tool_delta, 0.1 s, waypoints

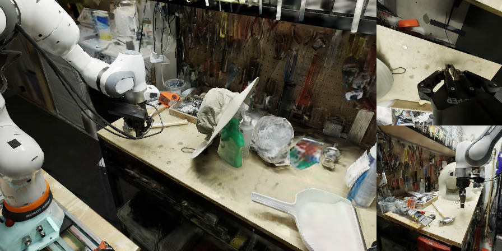R -197 638 841, -1 100 -1, -94 -1 35, 14. Camera 693, 0 58 82, 100 0 0

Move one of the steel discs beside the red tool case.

R502548500501498504486
